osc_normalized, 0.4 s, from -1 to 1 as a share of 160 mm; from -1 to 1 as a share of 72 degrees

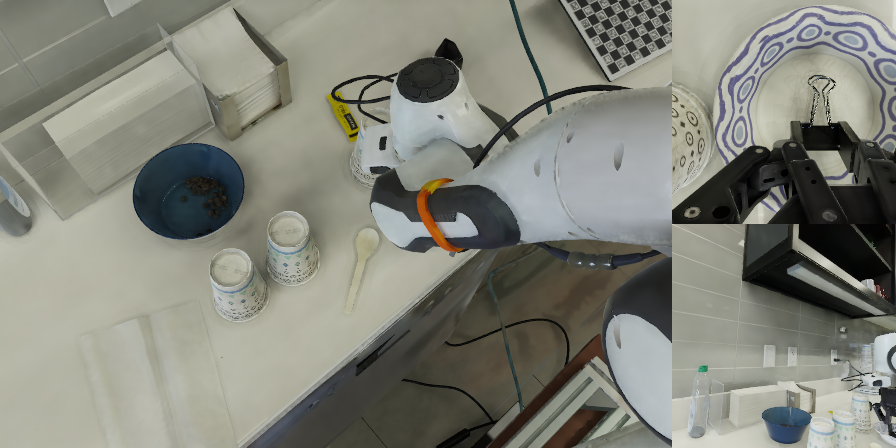R 421 -172 31, -4 -16 -99, -100 3 3, 32. Camera 165 233 882, 34 -29 -89, -64 -77 0

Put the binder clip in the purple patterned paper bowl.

[0.003, 0.001, -0.047, -0.002, 0.001, 0.000, 1.00]
